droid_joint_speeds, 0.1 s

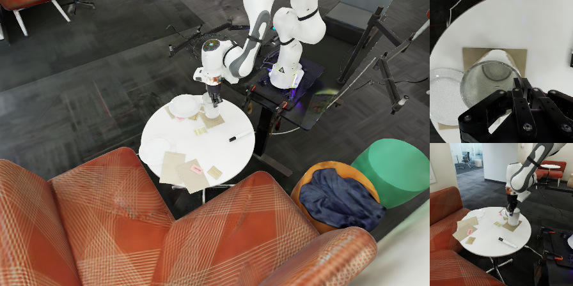R joints -2 10 -16 -143 6 151 -2, 437 -150 133, -4 1 -100, 38 92 0, 6. Camera 1084 396 1027, -43 -36 -83, -64 77 -1

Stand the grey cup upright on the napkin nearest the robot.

[-0.03, 0.07, 0.02, 0.01, 0.07, 0.01, -0.01, 1.00]
